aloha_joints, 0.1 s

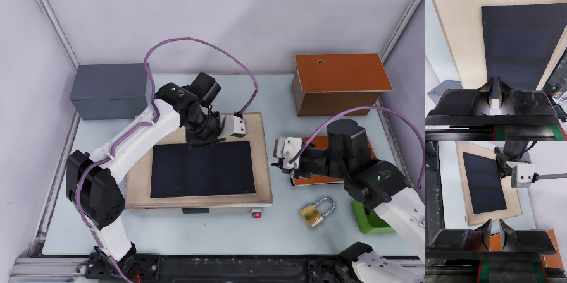R joints 32 54 56 -34 -32 -46, 216 -96 258, 35 82 -45, 89 -15 42, 19. L joints -34 99 95 -67 10 51, 302 91 186, 16 -34 -93, -99 -8 -14, 10. Camera -169 34 937, 54 3 -84, 4 -100 -2
[-0.602, 1.737, 1.665, -1.174, 0.181, 0.881, 0.11, 0.551, 0.950, 0.977, -0.593, -0.551, -0.807, 0.22]

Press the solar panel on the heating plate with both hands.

[-0.531, 1.901, 1.873, -1.423, 0.334, 0.958, 0.10, 0.762, 0.967, 0.910, -0.513, -0.213, -0.779, 0.13]
